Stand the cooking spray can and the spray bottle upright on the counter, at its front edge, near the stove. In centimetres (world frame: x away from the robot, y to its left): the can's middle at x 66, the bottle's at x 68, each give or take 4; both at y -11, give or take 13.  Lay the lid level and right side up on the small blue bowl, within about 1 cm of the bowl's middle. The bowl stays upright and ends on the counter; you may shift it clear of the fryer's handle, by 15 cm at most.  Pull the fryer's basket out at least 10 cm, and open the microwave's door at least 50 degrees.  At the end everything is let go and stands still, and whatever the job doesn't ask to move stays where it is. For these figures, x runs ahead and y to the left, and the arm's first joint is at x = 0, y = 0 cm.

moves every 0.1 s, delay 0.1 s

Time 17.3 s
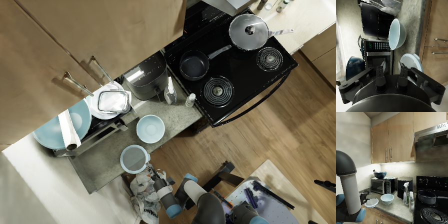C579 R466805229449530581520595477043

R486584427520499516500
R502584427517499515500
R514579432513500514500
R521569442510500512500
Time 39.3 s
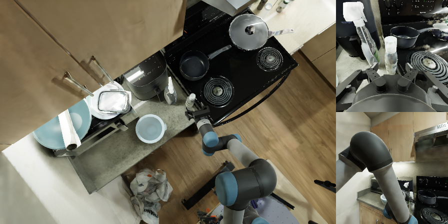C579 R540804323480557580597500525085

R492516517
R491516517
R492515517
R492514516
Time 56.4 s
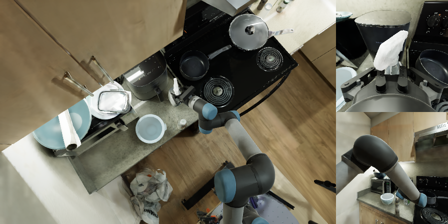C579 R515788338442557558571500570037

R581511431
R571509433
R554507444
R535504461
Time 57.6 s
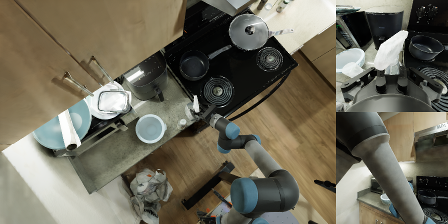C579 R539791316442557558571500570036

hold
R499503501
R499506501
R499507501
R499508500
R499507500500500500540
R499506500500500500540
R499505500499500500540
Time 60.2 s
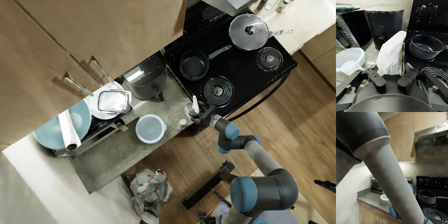C579 R540791315442557558571500570085

R514427488482508485500
R511416490479509482500
R507432493483507485474
R503428495482507485474
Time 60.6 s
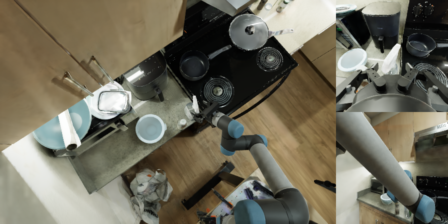C579 R543775313454572552576502565085

R500424498482508484474
R499439499485506487490
R499454500490505491483
R499470499494503494500
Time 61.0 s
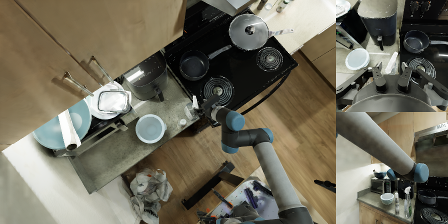C579 R543761313465583543580502561059

R500483499497501497500
R500490500
R500493500
R500495500
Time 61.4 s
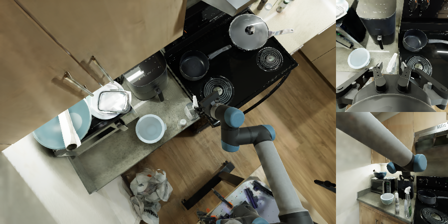C579 R543757313468585541580502560059

R500497500
hold
hold
hold
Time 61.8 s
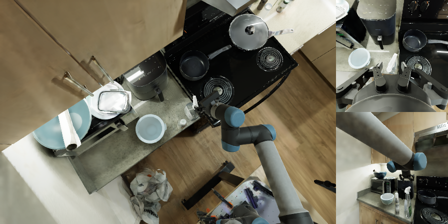C579 R543756312468585541580501560059

hold
hold
hold
hold
hold
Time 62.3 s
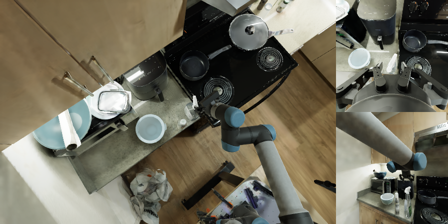C579 R543756313468585541580501560059

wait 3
R496503505
R482510517498501499500
R461521534496502498500
R435536550494502496500
R409554561492503495500
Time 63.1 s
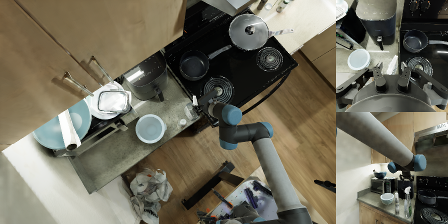C579 R537759317469586540581502559059

R422547550494502495500
R408560548493503495500
R399570542494503494500
R418558530495502495500
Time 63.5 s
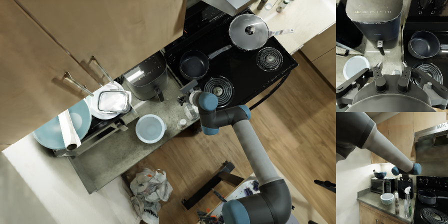C579 R517772331473589535582502557059

R413565525495502495500
R419564517496502495500
R431556511497502495500
R450541506498502496500
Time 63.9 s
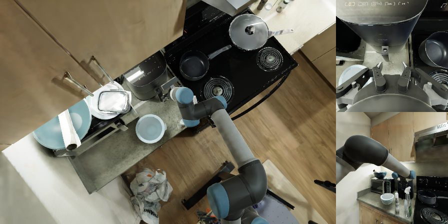C579 R497786337477592532583501556059

R469527503499501497500
R483515501
R491508500
R495505500
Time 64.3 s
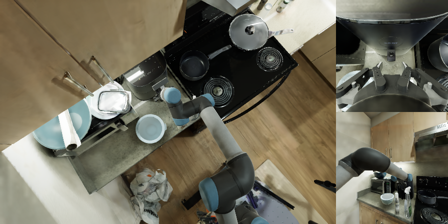C579 R490792338479592532584500555059

R497503500
R498502500
hold
hold
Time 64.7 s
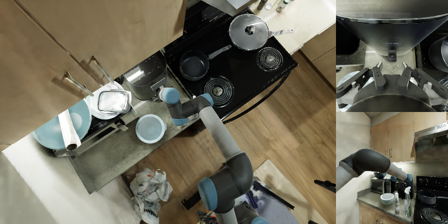C579 R489793338480593532583499555059

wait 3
R500505502
R499509503
R498513504
R498515505
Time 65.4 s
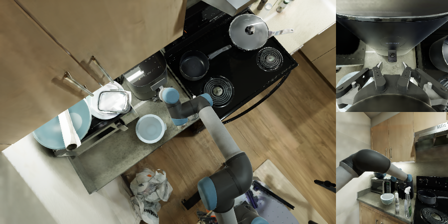C579 R489795338480593532583499555059

R498515506
R497515506
R497513505
R497512505
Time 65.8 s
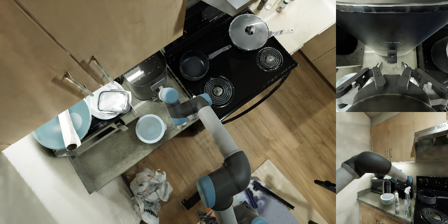C579 R488799340480593532583499555059

R498511504
R498509504
R498508503500500501490
R498507503500500501490
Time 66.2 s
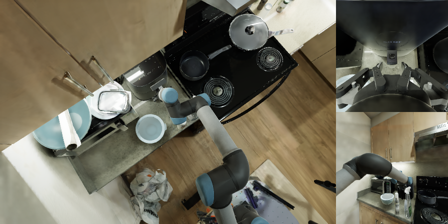C579 R488801340480593531583499555059

R498506503500500501490
R498506503
R498506503
R499505503
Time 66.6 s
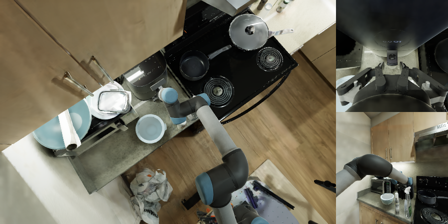C579 R487802341479593531583500555049

R499505503
R499504503
R499504503
R499503503
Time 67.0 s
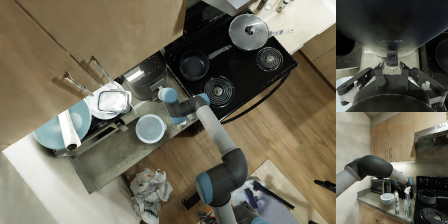C579 R487804341479593531583500555049

R499503502
R499503502
R499503502
R499503502500500500491
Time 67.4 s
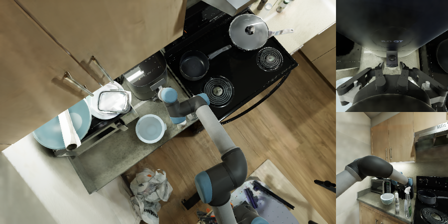C579 R487805341479593531583500555049

R499503502500500500491
R499503502500500500491
R499504502
R499503502500500500484
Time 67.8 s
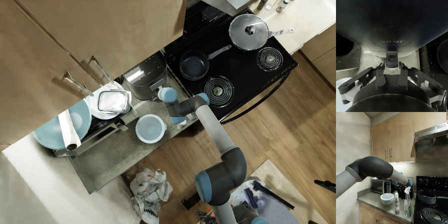C579 R487805342479593531583500555040

R499502501500500500487
R499501501500500500487
R500501500500500500487
R500501500500500500495
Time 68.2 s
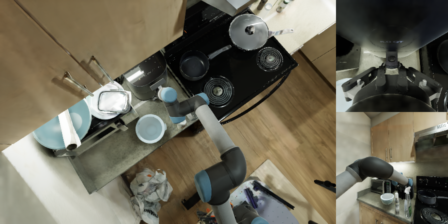C579 R487806342480593531584500555032

R501499498
R501499498
R501499498
R501499498
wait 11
R503499497500500500468
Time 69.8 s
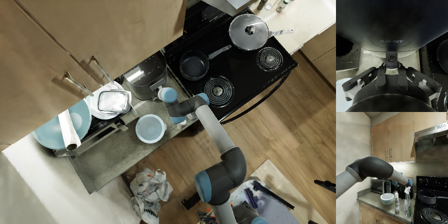C579 R487806342480593531584500555032

R504499494
R508499489
R510499485
R513499482
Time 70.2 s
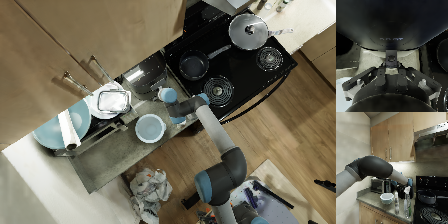C579 R488806341480593532584500555032

R514499480
R515499479
R514499479
R514499479
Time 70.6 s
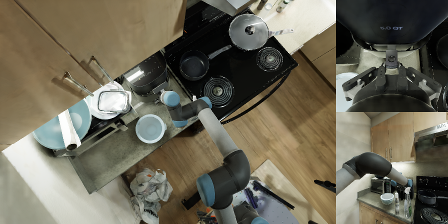C579 R491806336480593532584500555032

R514498479
R514498479
R514498479
R513498480
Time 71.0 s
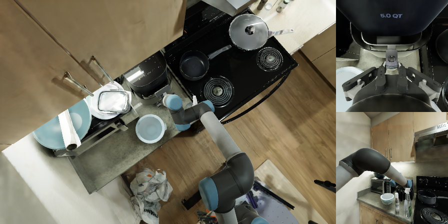C579 R494806331480593532584500555032

R512498481
R511498483
R510498484
R509498486
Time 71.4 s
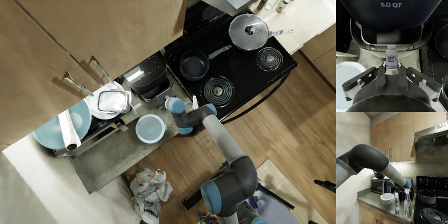C579 R497806327480593532584499555032

R508497487
R507497488
R507497489
R506497490
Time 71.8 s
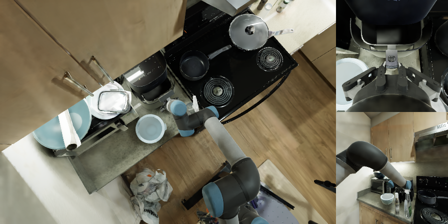C579 R499806324480593531584500555032

R505497491
R505497491
R504497492
R504497493
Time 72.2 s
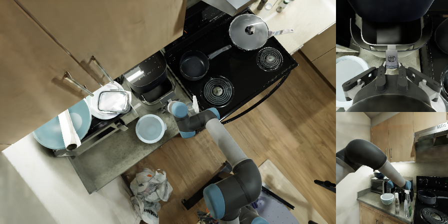C579 R500806323480593531584499555032

R503497493
R503497494
R502497494
R502497495
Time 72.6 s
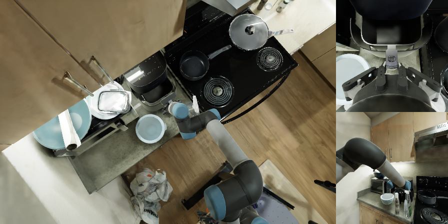C579 R501806321480593531584499555032

R502497495
R502497495
R502497495
R502497495
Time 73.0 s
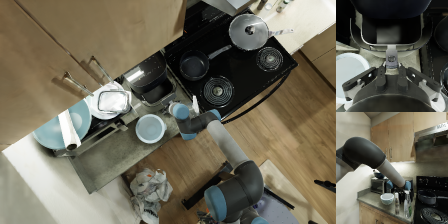C579 R501806321480593531584499555032

R502497495
R502497495
R502497495
R502497495
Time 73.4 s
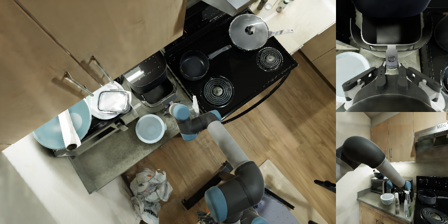C579 R502806320480593531584499555032

R501497496
R501497497
R500497498
R500496498
